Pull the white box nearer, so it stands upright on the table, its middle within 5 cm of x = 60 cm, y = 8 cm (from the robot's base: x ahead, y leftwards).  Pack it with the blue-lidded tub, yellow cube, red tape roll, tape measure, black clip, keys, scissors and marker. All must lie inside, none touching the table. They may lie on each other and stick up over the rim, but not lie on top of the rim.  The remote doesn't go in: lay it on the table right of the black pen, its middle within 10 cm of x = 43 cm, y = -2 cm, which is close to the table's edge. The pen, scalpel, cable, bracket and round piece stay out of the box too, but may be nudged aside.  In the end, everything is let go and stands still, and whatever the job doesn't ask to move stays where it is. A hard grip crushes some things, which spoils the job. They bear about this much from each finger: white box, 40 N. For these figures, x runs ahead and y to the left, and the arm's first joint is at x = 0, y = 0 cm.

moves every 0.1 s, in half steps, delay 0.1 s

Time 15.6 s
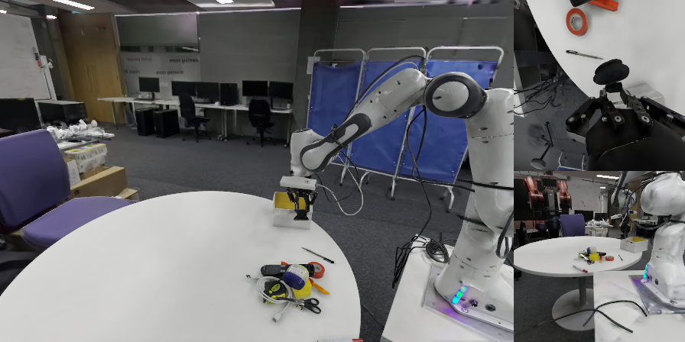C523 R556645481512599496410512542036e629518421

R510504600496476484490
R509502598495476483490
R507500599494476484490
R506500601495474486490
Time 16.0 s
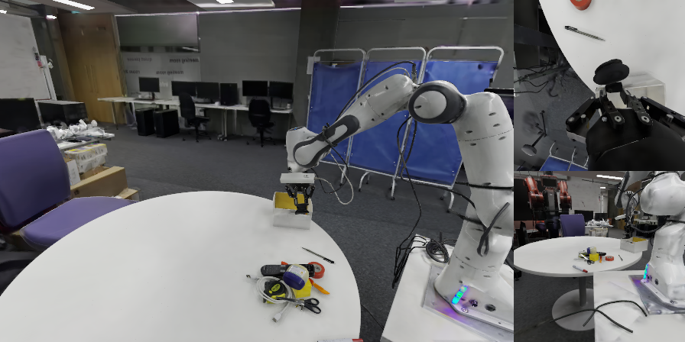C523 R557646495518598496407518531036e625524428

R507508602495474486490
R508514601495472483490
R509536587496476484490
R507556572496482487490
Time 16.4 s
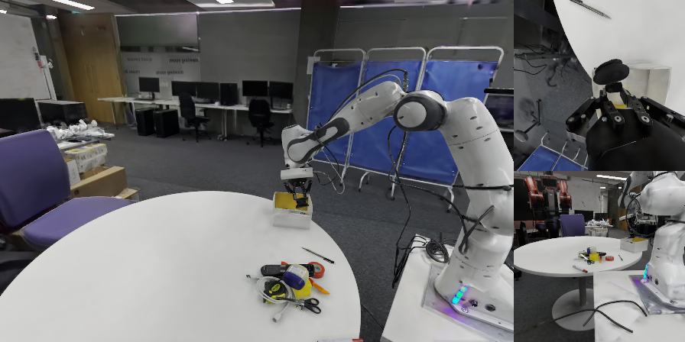C523 R559647507522597496405523519036e622530434

R507576546499488490490
R507586529500494492490
R506584516502496493490
R501574513
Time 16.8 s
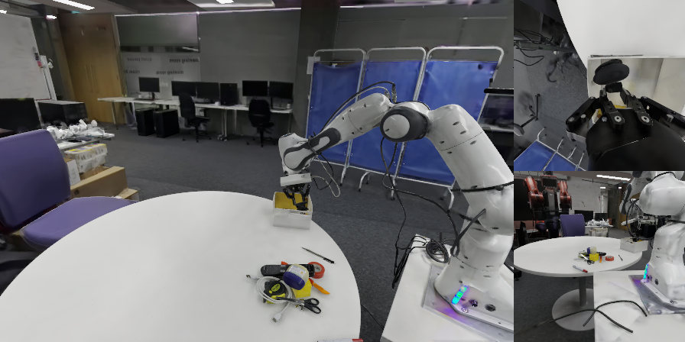C523 R560660513527596494405527514036e617540439

R501560513
R499536514
R500526511
R500522511
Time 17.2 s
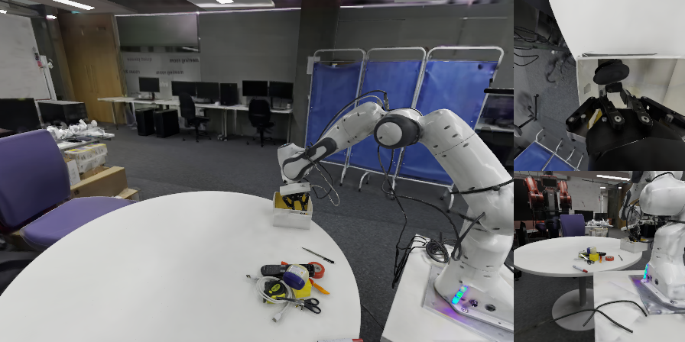C523 R561668512527596494405528513036e615545441

R500522511
R500522511
R500520511
R500520511
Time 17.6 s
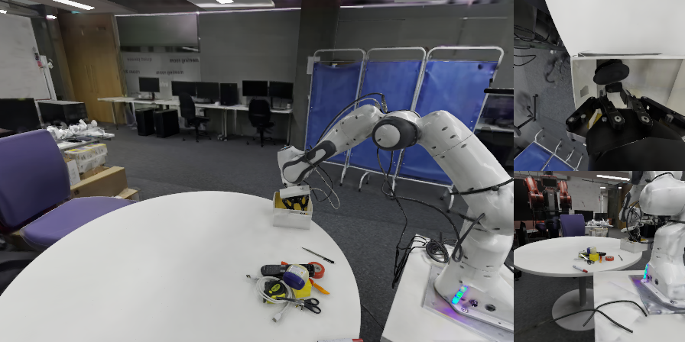C523 R561672512527596494405528513036e614546442

R500518511
R501518510
R500512511504500499514
R500506511504500499510
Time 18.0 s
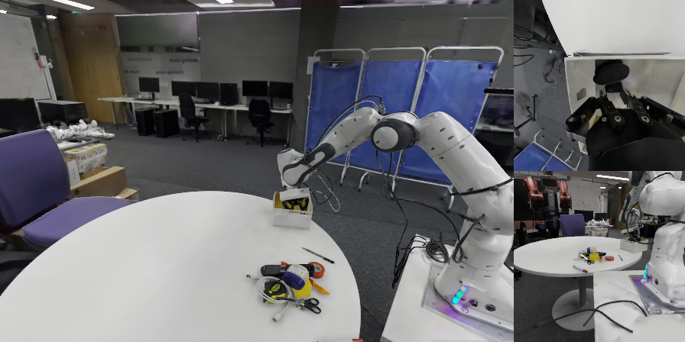C523 R561674512527596494405528513036e614548442

R500504511504500499510
R501504510
R501502510
R501500510
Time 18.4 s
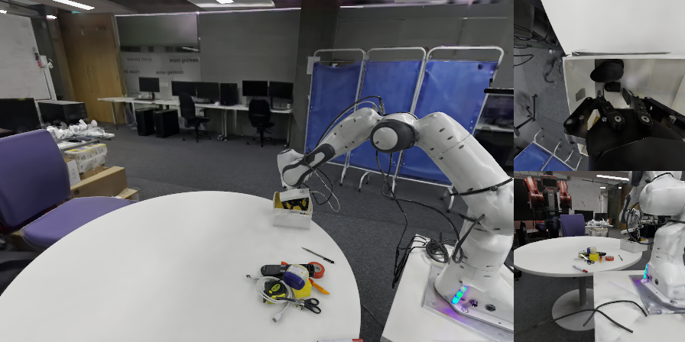C523 R561675512527596494405528513046e614548442

R501500510
R501500507
hold
hold
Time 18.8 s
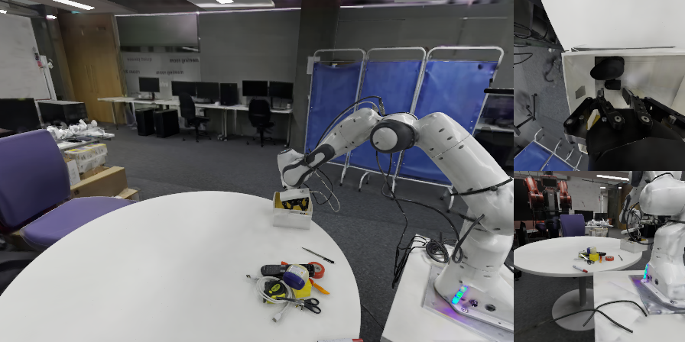C523 R561675514527596496405528513046e614548443

hold
hold
hold
hold
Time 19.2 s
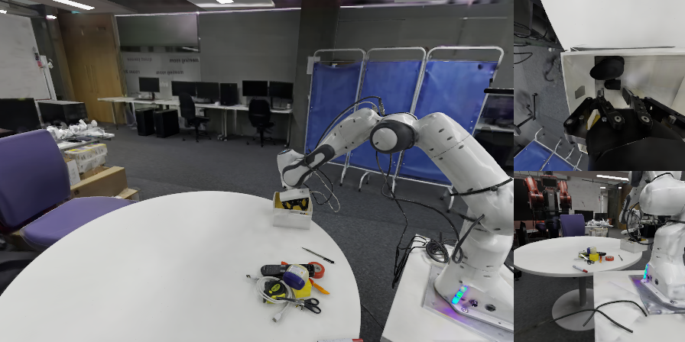C523 R561675514528596496405528513046e614548442

hold
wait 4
R493472501498500510500
R486444499496500520500
R477432499493500534500
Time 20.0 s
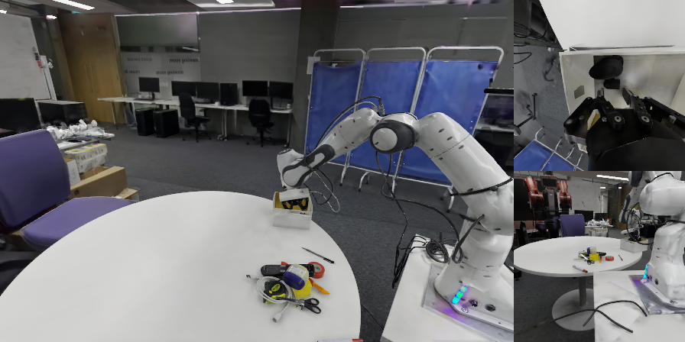C523 R560674515526597498404526514046e615547443

R475428490487500548500
R472440469485500546540
R470454452487498539540
R458474427490496525539
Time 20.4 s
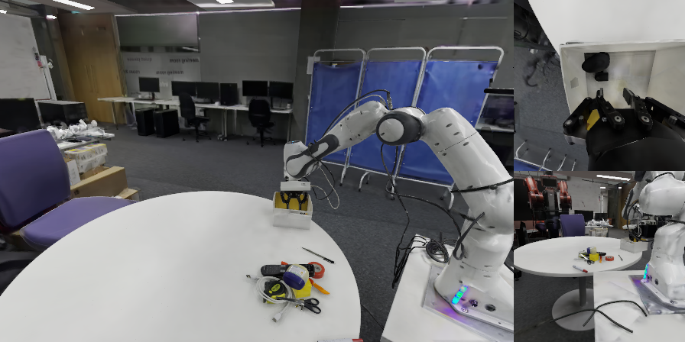C523 R554666517506600494401507516059e619542443

R446488409492496515529
R446494406494496508519
R451496412495498507510
R462492418497502506500
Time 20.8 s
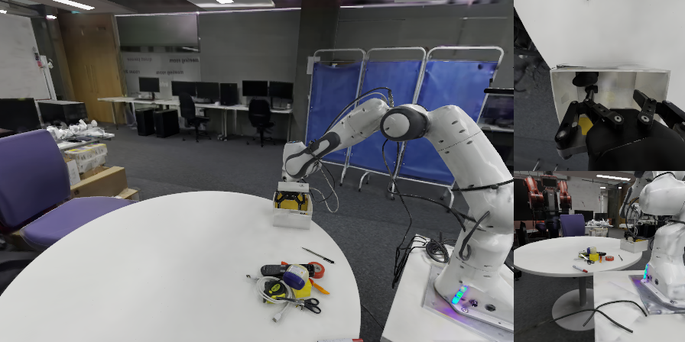C523 R545666506501600493401502513088e619540441

R469488422496504504500
R471486415496506504500
R469486407496508504500
R468488400494508503500
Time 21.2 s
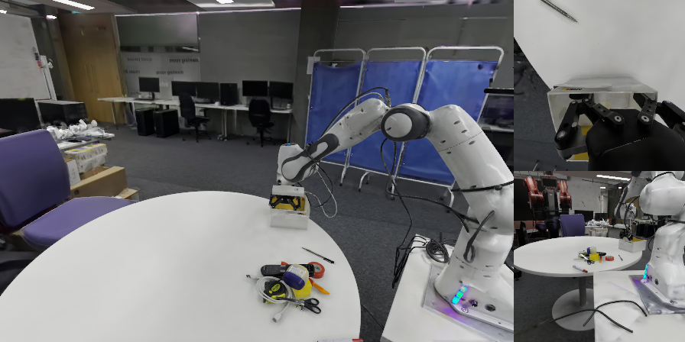C523 R538666498500600494401501514088e616539437

R468490394494508503500
R468490394494508503500
R469490395496508501500
R473490397496508501500
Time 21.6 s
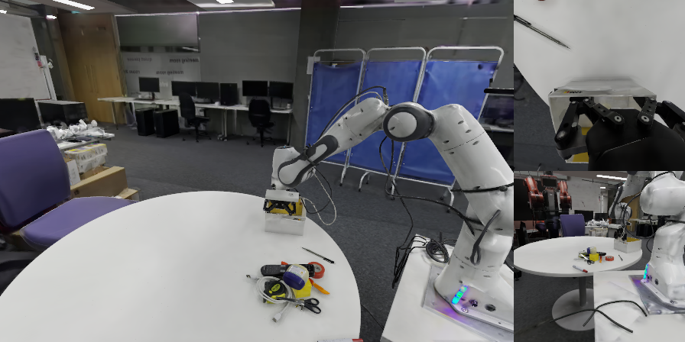C523 R531666485500600493401501517088e614537432

R473488397497508503500
R477488404496508504500
R483488413494508503500
R489488426494508503500
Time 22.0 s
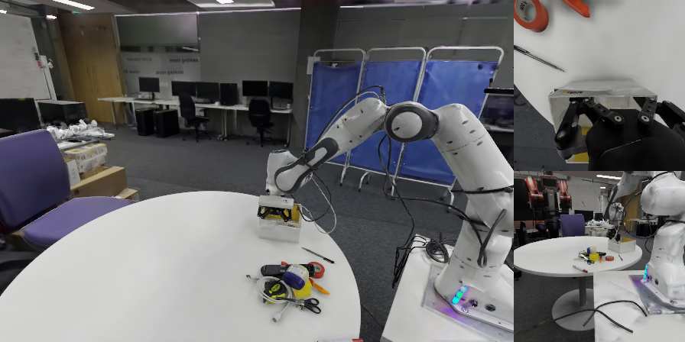C523 R525666473499600494402501520088e611537428

R499486446496506501500
R502486452496504501500
R503488456496504501500
R502488458496504501500
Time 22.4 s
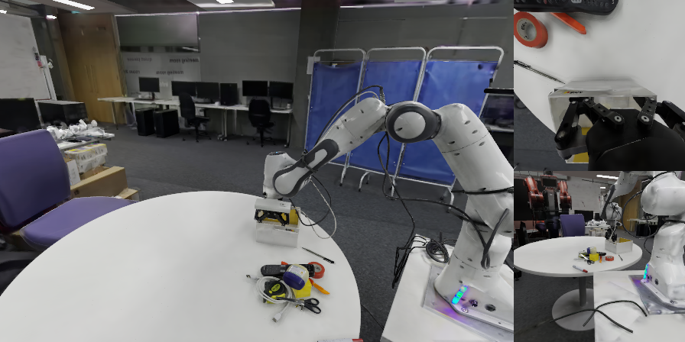C523 R522666468499600493402501521088e610536425

R503488459496504501500
R503488459496504501500
R505488461496504501500
R505488461496504501500
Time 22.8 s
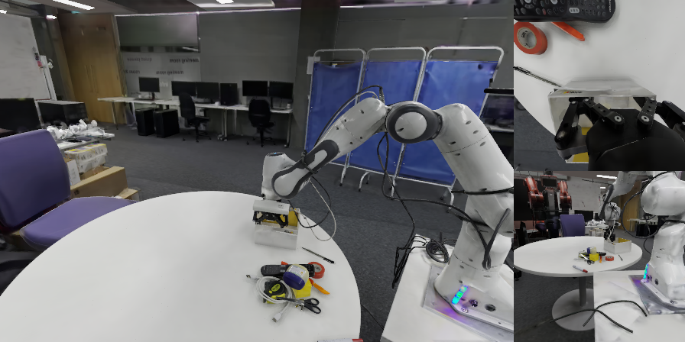C523 R521666465499600493403501523088e610536424

R506488462
R508488468
R511488474
R514488477
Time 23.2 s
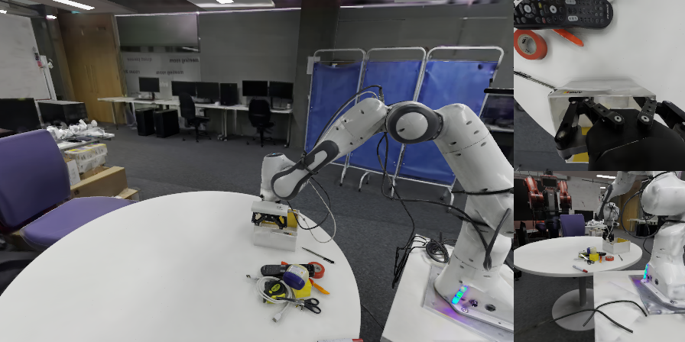C523 R520666463499600494403501523088e609536423

R514488479
R512488481
R509488486
R506492492
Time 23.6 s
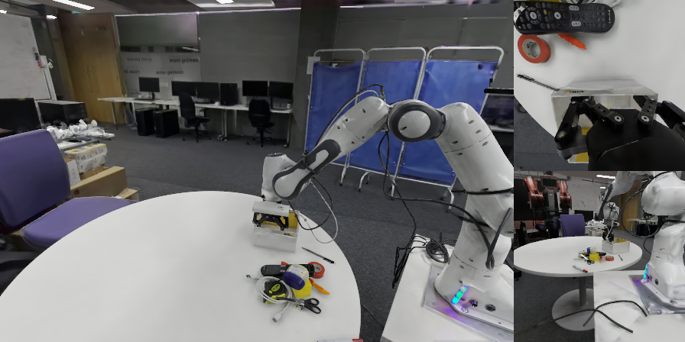C523 R521665460499600492403501524088e610535423

R502496496
hold
R497504503
R496504504
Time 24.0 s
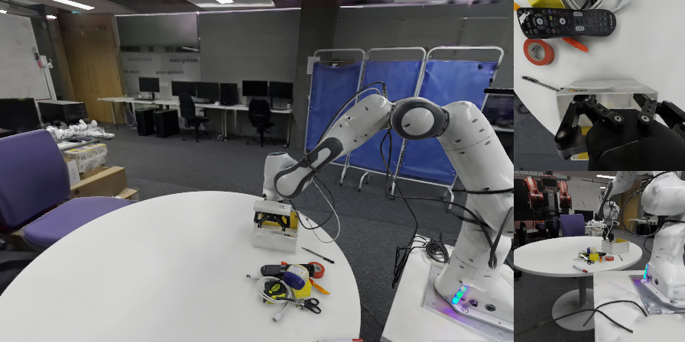C523 R522664460499600492403501524088e612533422

R496504504
R496504504
R496504504
R496504504
R496504504
R496504504
R507462510
R518420516
R524398494500504500500
R533388465500508497500
R543414428500514494500
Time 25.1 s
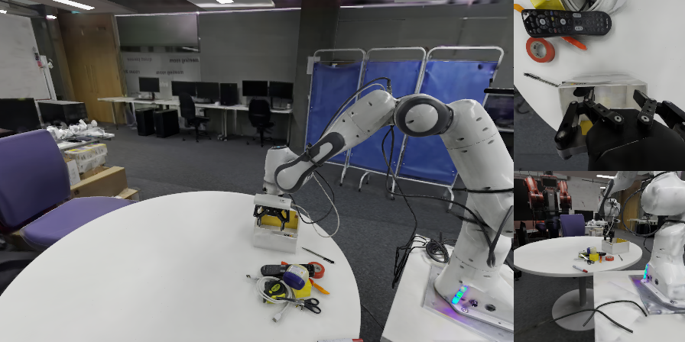C523 R521655462496600493403498525088e614529420

R548444404502518493500
R551470393502522493500
R553484395503524492500
R551490405506526495500
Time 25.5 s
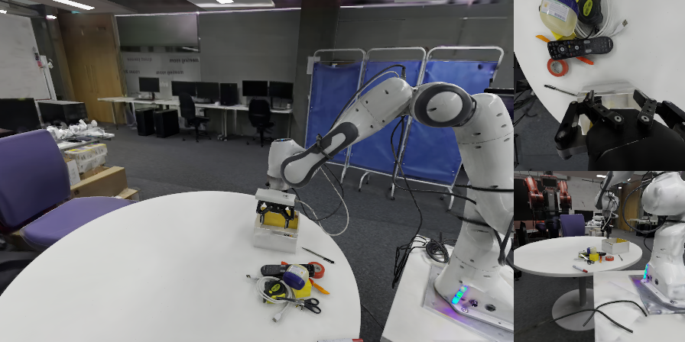C523 R524649449497600492405500531088e619522415

R548490413507526496500
R546488417507524496500
R546486420507524496500
R546486420510524496500
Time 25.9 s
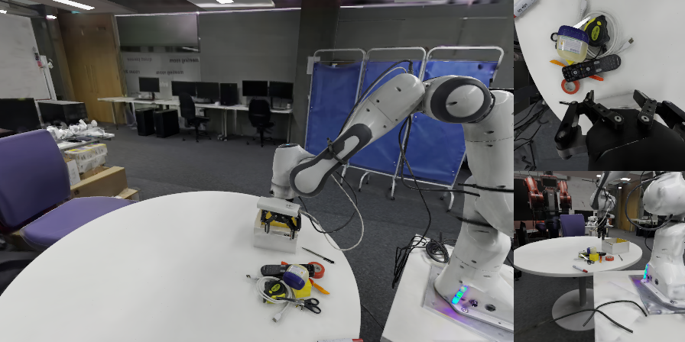C523 R527649434498600493409501541088e622518409

R544486421510524496500
R544486421510524496500
R544486421511524498500
R541486427510522499500
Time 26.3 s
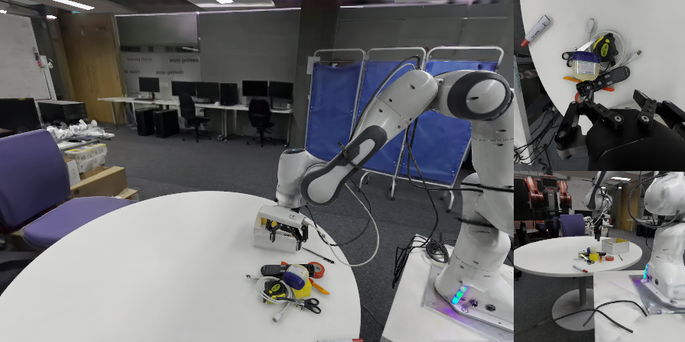C523 R531649419500600495414502552088e625515403

R538486438510520499500
R533486450507518499500
R528488474507514499500
R523488481507512499500
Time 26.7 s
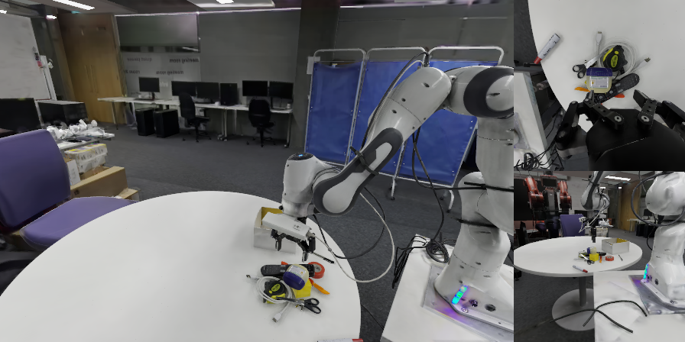C523 R534649410500600496418502557088e627513400

R522490485508512500500
R521490484508510500500
R519490482507508499500
R518488484506508500500
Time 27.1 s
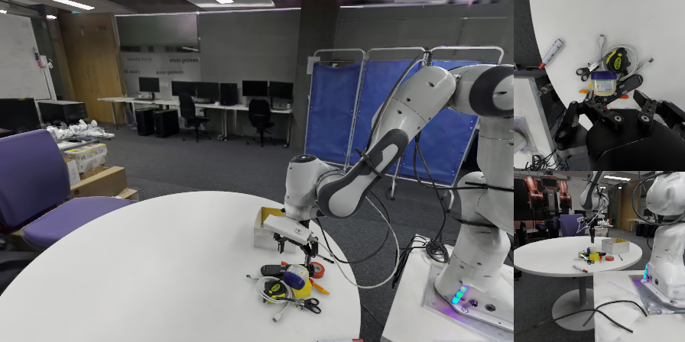C523 R536649406500600497421502561088e628513398

R518488487506508500500
R518488487506508500500
R518488487506508500500
R514488492506506500500
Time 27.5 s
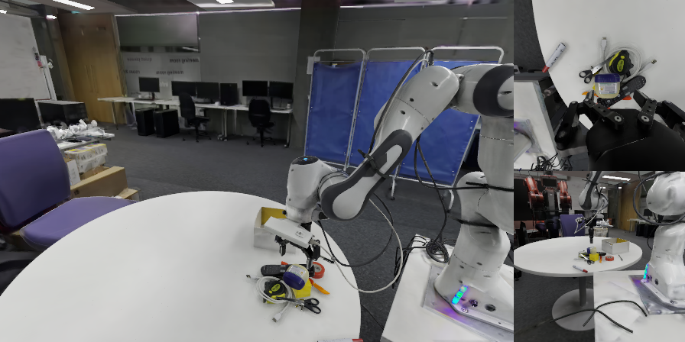C523 R537649403501600497422502562088e629512397

R514488498507504502500
R513488502507504502500
R513488505506504500500
R513488505506504500500
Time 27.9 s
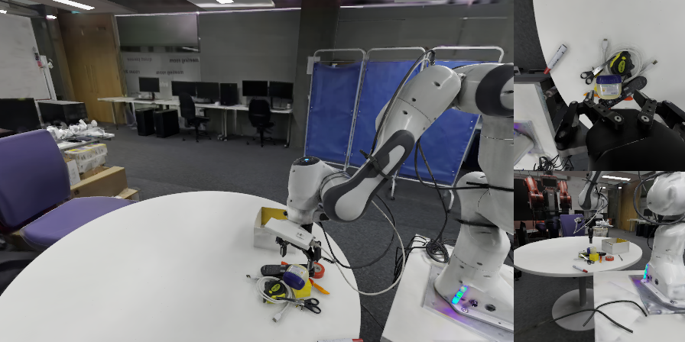C523 R537649402501600498422502563088e629512397

R513490505506504500500
R511490503
R510492502
R504496502
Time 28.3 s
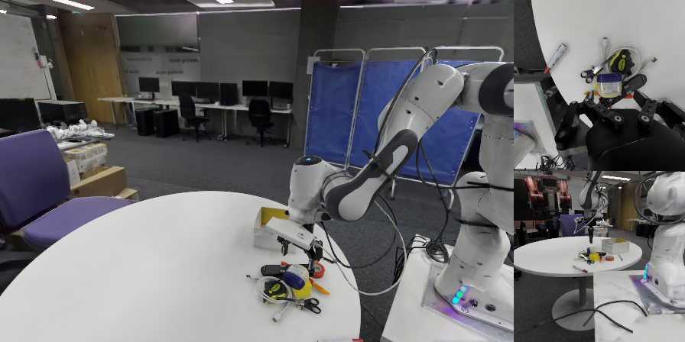C523 R538648403500600500423501564088e631511397

hold
hold
hold
hold
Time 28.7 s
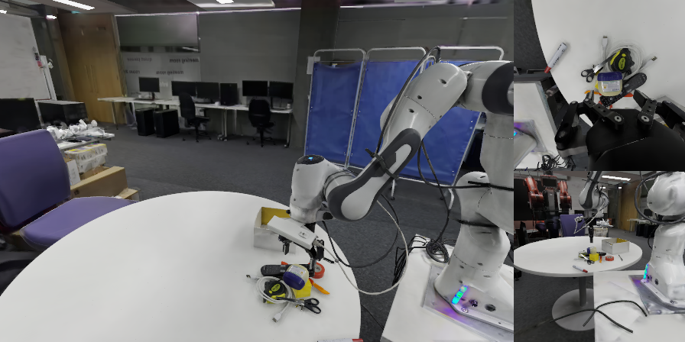C523 R539647403500600500424500565088e631511396

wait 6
R497524500500490500500
R499544499500480500500
R499556499500480500500
R499560499499484501500
R497556500497490500500
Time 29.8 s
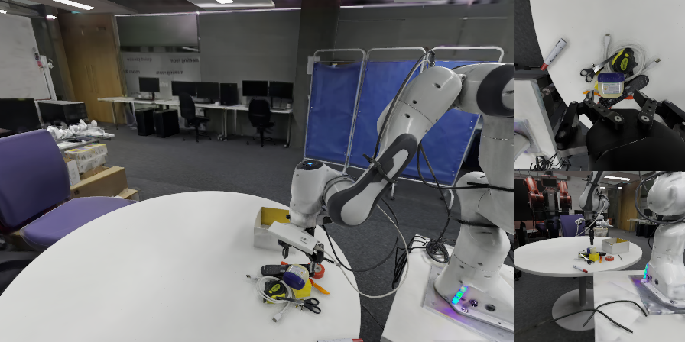C523 R539653403501600501420500560088e628513397

R497552500499492501500
R494544500
R494540500
R496532501
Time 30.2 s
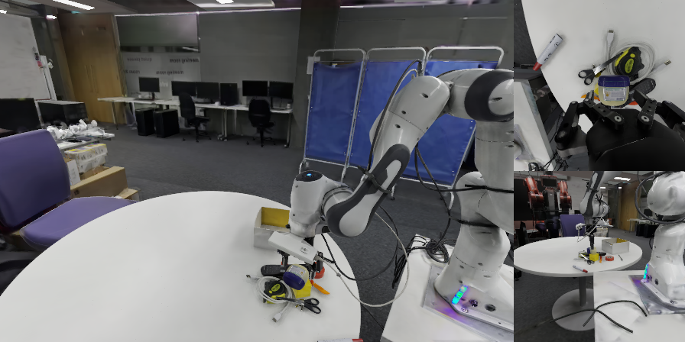C523 R539660403501600501419500559088e624515397

R494528503
R493520501
R493514501
R491508502
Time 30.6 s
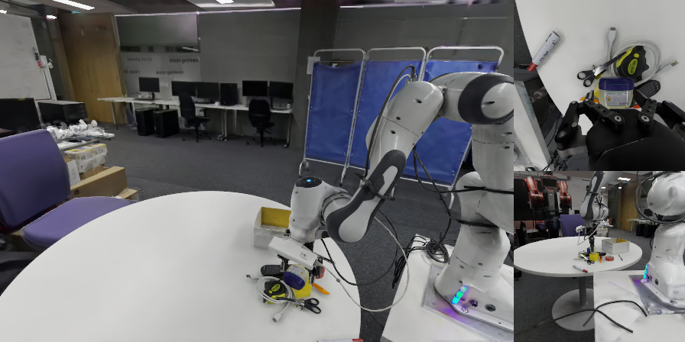C523 R540664402501600501419500559088e622517397

R491506502
R491504502
R491502502
R491502502499496501460
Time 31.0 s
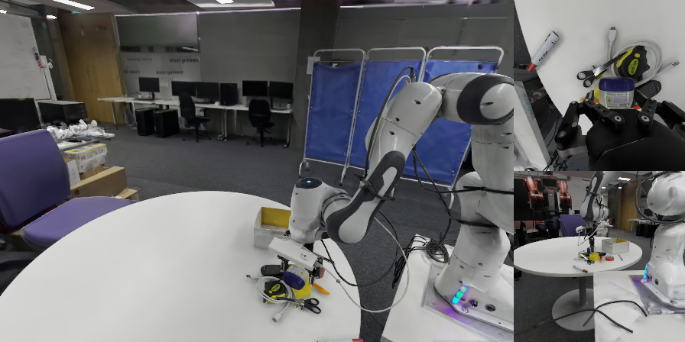C523 R540664402501600501419500559088e621517397

R491502502499496501460
R493502501500496500460
R494504503499498499460
R496504501499500499460
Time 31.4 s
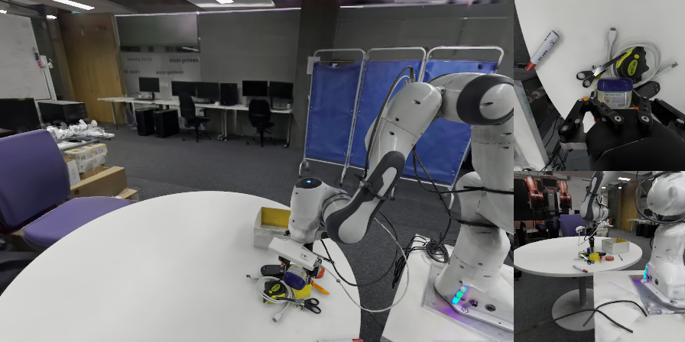C523 R539664402500600501418500557071e621517397

R499504501499500499460
R501504501499500499460
R504504502
R504504502
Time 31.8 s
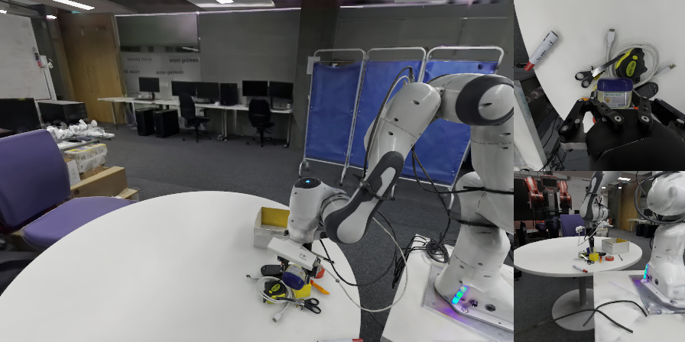C523 R538664403500600501418499557071e621518397

R503504500
R504504499
R504456499
R504406499
R504408496
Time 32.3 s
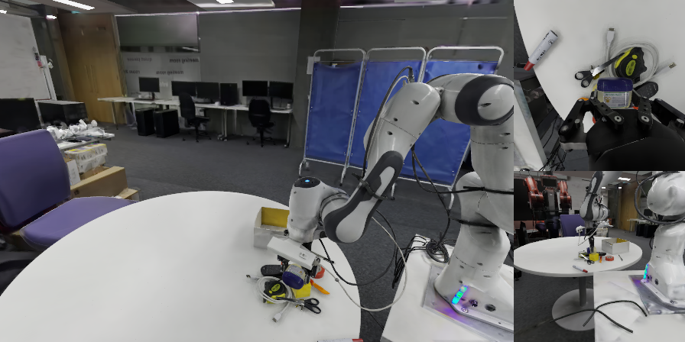C523 R538663403501600500418501557071e622517397

R503416494
R509438492
R512460492
R512472492
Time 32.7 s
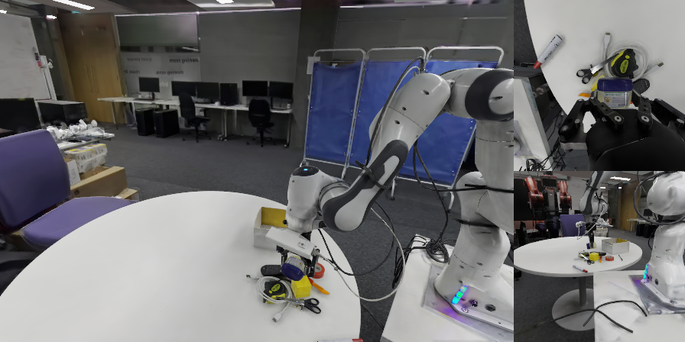C523 R537656404501600500418500557071e625514397

R513474493
R513474493
R512478495
R509484498
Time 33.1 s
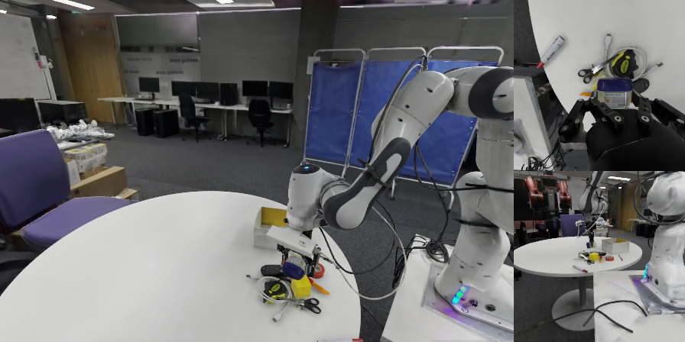C523 R538654403501600500418501557071e627514397

R506494497
R503500500
R500506500
R496506501
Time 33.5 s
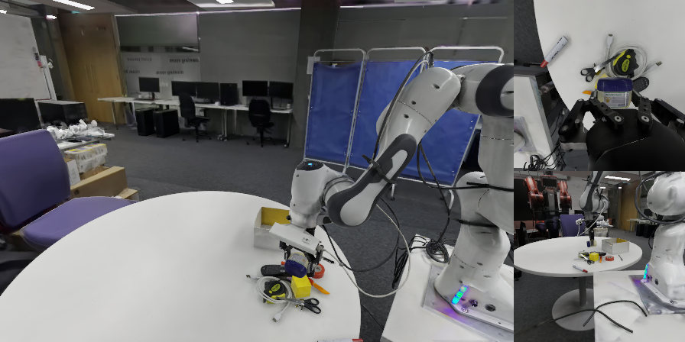C523 R539652403501600500418500557071e629512397

R494504500
R493504501
R493504501
R493504501
R493504501
R493504501
R489482535501496504490
R483460570503492506490
R482454595502490509490
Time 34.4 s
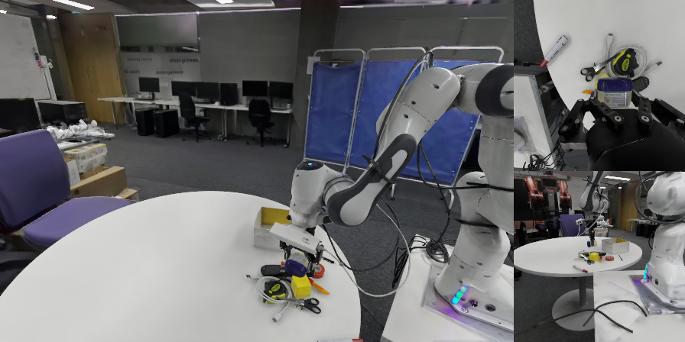C523 R539651404500600500417500556071e629512397

R484452604505488509490
R491462600505486509490
R493472593505486509490
R490482590505484509490
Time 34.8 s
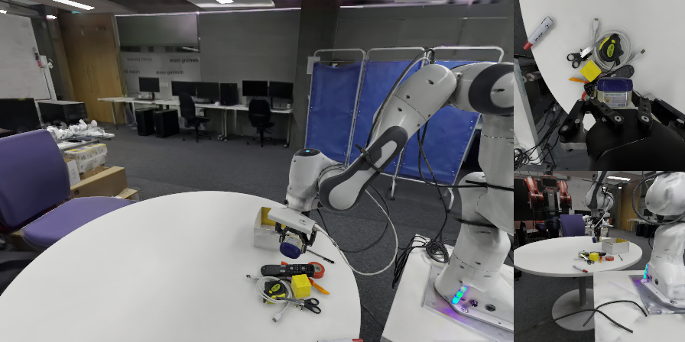C523 R536646421496600502414495551071e631511401

R486488591504484510490
R483492594505484512490
R480496594505486512490
R479500595505486512490
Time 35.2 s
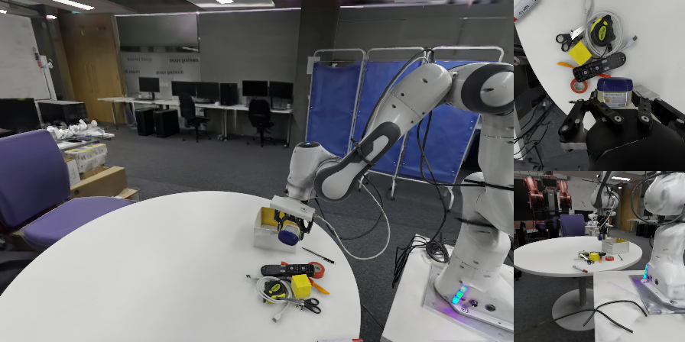C523 R535644435491600503411491545071e632512404

R476504595505486512490
R475506597505484512490
R473506598505484512490
R473506598507484510490
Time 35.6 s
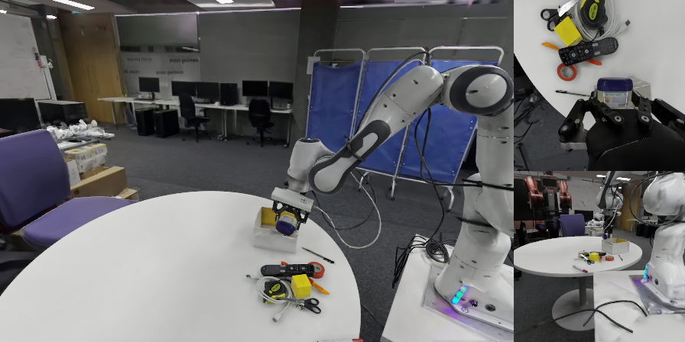C523 R534644448487599504409486540071e631513408

R472506599507486510490
R472504596505486509490
R470504598504486510490
R469504596505484512490
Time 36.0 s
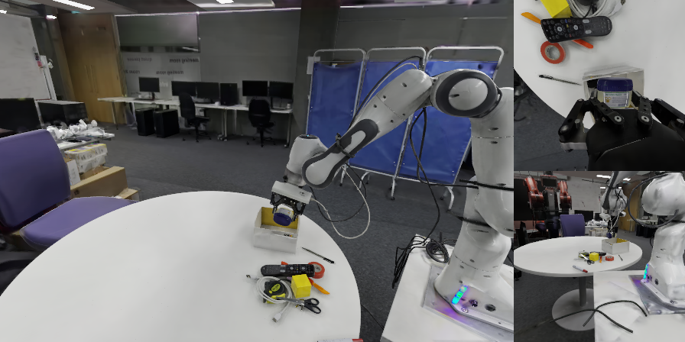C523 R532644464482598505407482533071e628516414

R469506596505484512490
R470514595505484512490
R469520594505484512490
R470542582505486512490
